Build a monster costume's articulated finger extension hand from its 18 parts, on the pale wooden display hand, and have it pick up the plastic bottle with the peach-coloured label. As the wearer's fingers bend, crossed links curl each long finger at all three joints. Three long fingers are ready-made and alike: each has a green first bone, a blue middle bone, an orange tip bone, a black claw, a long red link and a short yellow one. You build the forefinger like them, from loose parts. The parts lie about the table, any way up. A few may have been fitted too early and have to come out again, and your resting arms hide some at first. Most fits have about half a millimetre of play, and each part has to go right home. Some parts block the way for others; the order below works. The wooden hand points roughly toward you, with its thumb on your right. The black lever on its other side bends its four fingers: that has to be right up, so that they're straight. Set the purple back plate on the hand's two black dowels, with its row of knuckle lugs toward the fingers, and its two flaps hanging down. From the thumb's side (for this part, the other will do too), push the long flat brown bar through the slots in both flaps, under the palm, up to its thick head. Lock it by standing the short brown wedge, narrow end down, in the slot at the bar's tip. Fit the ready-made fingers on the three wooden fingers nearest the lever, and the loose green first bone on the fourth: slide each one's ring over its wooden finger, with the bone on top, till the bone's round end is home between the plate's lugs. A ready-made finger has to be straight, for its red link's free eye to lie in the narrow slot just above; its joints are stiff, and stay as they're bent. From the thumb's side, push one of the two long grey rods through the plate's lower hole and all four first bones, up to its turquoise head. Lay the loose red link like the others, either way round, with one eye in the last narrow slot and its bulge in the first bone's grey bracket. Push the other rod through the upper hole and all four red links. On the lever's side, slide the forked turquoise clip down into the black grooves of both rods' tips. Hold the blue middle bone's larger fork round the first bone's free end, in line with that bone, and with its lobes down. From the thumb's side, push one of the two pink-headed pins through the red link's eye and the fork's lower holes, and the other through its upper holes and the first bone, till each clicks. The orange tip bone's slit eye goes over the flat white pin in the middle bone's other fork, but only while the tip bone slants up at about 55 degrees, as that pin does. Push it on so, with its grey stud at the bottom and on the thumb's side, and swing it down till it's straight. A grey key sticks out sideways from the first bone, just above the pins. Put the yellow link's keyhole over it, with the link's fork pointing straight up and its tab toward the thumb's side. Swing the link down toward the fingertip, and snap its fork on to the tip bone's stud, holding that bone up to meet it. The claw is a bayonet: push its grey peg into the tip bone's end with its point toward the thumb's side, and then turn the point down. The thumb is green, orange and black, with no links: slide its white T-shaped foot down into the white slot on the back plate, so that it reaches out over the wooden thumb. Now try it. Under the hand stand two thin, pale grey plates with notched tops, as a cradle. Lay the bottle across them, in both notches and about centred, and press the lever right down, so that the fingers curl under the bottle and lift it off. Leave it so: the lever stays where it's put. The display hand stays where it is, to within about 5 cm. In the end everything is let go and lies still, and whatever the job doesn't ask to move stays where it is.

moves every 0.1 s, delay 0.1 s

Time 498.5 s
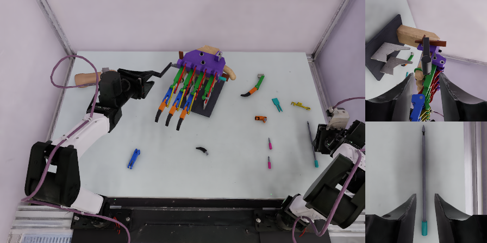C559 R618727361504572569600501492026 L465684404536533587511405531036

hold
L495497490500500502500
R500500500501499501500 L490493480500501505500
L483490472502502517500
L477489469504504529500
L472495466503506540500
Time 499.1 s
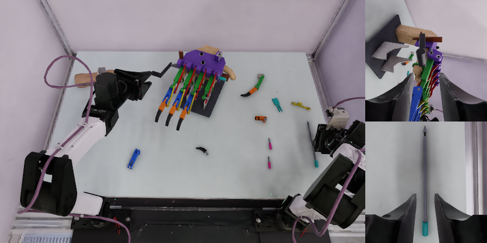C559 R618727361503572570600502493026 L463679399535530588517405526036

L469502464501507546500
L465503461500509550500
R502501499 L463500457500510552500
R502501499 L461501452499511552500
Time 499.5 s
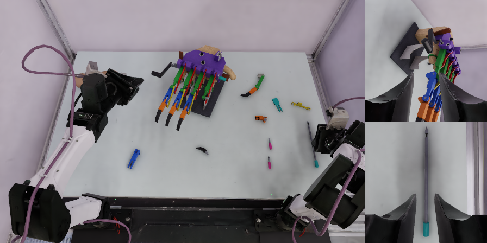C559 R618727361503571570600503494026 L455675389529536589554417516036

R502501499 L459503448498512553500
L458506444496513552500
L458507442494513551500
L463508446493513546500
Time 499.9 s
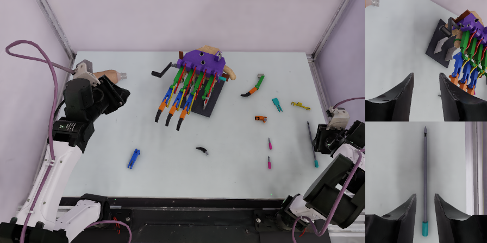C559 R618727361503571570600502493026 L444671374520541589586450504036

L467509450492512542500
L472511458491510535500
L476511463491509529500
L483510475492506520500
